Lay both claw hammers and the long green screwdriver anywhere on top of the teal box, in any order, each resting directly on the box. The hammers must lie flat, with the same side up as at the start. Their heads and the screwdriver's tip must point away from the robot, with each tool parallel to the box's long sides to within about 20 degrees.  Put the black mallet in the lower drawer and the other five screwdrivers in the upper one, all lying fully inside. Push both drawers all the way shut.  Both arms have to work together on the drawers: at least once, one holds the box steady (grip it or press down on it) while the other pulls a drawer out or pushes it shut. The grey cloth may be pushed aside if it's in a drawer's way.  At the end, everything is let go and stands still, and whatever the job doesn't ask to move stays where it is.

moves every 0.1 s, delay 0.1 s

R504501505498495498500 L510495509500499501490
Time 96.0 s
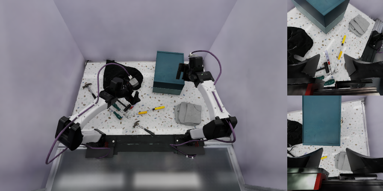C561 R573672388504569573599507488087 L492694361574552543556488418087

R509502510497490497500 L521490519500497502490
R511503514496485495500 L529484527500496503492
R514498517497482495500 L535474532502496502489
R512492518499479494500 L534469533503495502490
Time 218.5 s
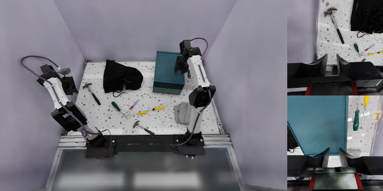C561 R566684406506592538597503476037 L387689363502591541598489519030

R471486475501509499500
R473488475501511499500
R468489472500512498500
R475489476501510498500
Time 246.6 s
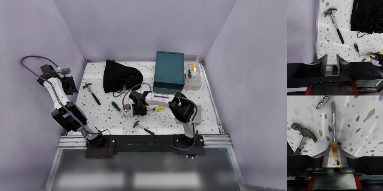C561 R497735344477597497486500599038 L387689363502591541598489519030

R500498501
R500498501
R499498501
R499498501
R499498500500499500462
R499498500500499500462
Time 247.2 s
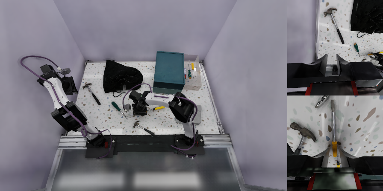C561 R497735344477597497486499599026 L387689363502591541598489519030

R499498500500500500475
R499498500500500500485
R499498500500500500485
R499498501500500500485
R500491501
R500485501
R499470500
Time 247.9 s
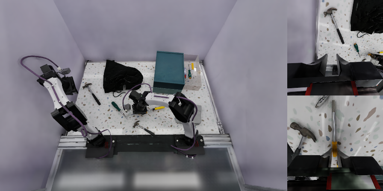C561 R497735344477597497486500599017 L387689363502591541598489519030

R498457500
R498445500
R501439499
R504456498
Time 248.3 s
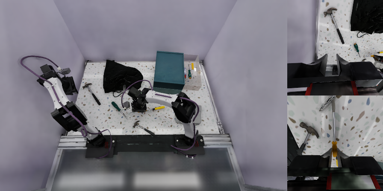C561 R496724345476597498486499599017 L387689363502591541598489519030

R507476496
R508493494498500497490
R507499495498500497490
R504498497
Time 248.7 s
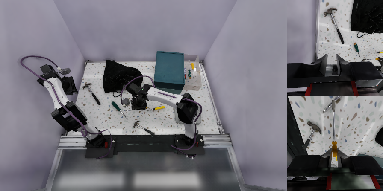C561 R496716345476597498486499599017 L387689363502591541598489519030

R502498499
R501498499
R500498500
R499498501
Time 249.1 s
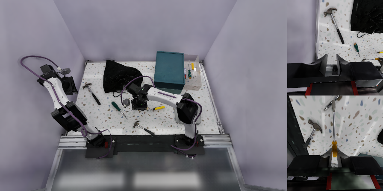C561 R497716344477597497486500599017 L387689363502591541598489519030

R499498501
R498498501
R498498501
R498498501
R499498501
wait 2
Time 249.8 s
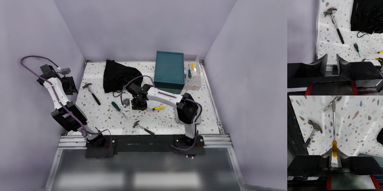C561 R497716344477597497486500599017 L387689363502591541598489519030

hold
R514487508500507498490
R529475515499515496490
R542464522499522494490
R551458526499527493490
R555459524500529493490
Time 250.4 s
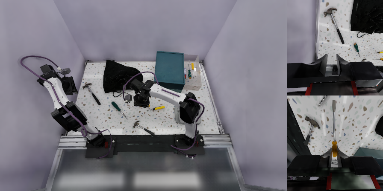C561 R505707351479598502502499600017 L387689363502591541598489519030

R555463518500528492490
R555466516500528492490
R554465517501528493490
R553466519502529494490
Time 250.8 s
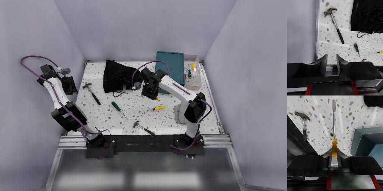C561 R519694360484598510528495596017 L387689363502591541598489519030

R554466519503529494490
R551471517503527494490
R547476516503525495490
R539484511502521495490
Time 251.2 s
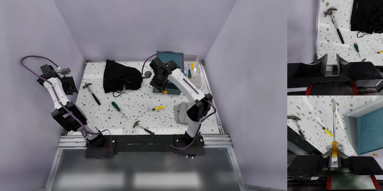C561 R534683368490598519553490584017 L387689363502591541598489519030

R538487512502520495490
R539488514502521494490
R535490514502519495490
R538493517502520495490
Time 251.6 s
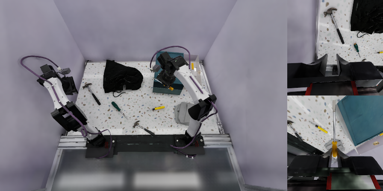C561 R544677372496597525567485572017 L387689363502591541598489519030

R540499519500521494490
R536503518499519494490
R538506521500520494490
R539511522499520494490
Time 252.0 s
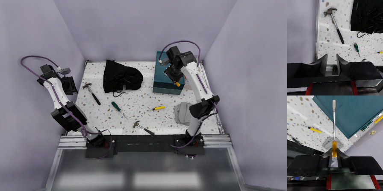C561 R554673377501596529578481560017 L387689363502591541598489519030

R535513520499518494490
R538514524500520494490
R539516525500520494490
R536516525500519495490
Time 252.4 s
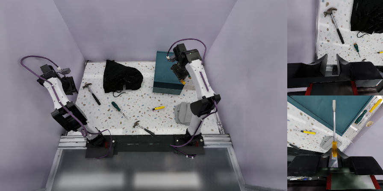C561 R565673382510595530586477545017 L387689363502591541598489519030

R539518528500520495490
R540520529500520495490
R539520529501519496490
R541521529502520496490
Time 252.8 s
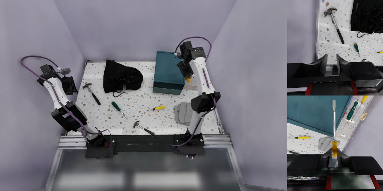C561 R577675387518594528592474529017 L387689363502591541598489519030

R542521530503520496490
R540520531505519496490
R541522533505520496490
R542524532505520496490
